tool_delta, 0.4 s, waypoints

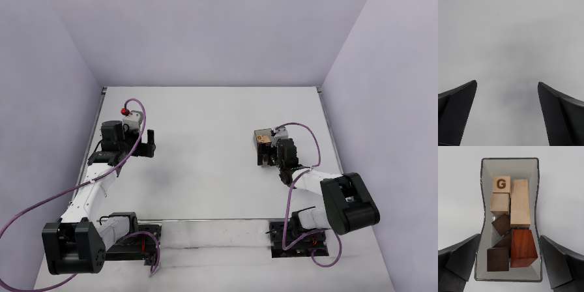R 240 888 505, -14 54 83, 99 0 17, 90. L -273 786 477, 19 61 77, 98 -5 -20, 91. Camera 940, 2 86 52, 100 -3 0

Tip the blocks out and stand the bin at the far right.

R490500515500505501500 L500500500
